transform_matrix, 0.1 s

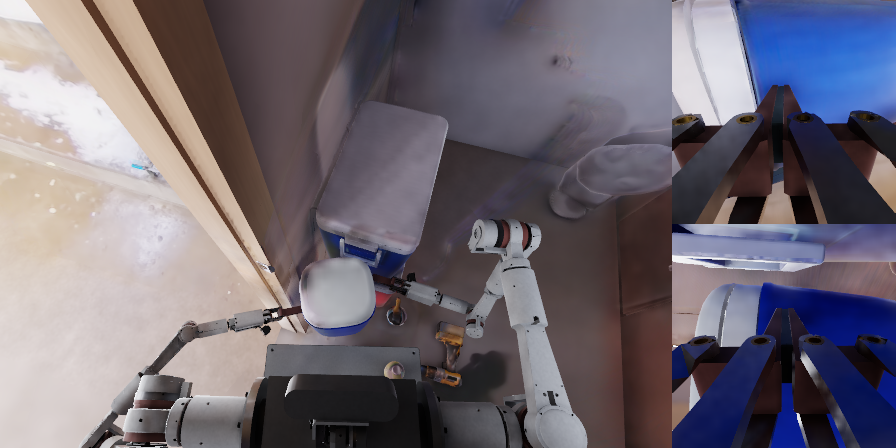R 401 -107 638, 33 94 -4, 5 -6 -100, 0. L 293 143 640, 29 -92 -26, 2 28 -96, 0. Camera 41 -2 1716, 46 3 -89, 2 -100 -2
right matrix: 0.943 0.055 0.330 0.401 -0.326 -0.062 0.943 -0.107 0.072 -0.997 -0.041 0.638; gripper: 0.000
left matrix: -0.958 0.020 0.286 0.293 -0.270 0.279 -0.922 0.143 -0.098 -0.960 -0.262 0.640; gripper: 0.000

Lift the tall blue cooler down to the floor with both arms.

right matrix: 0.945 0.055 0.323 0.397 -0.320 -0.056 0.946 -0.103 0.070 -0.997 -0.036 0.631
left matrix: -0.957 0.006 0.291 0.293 -0.276 0.303 -0.912 0.142 -0.093 -0.953 -0.288 0.634
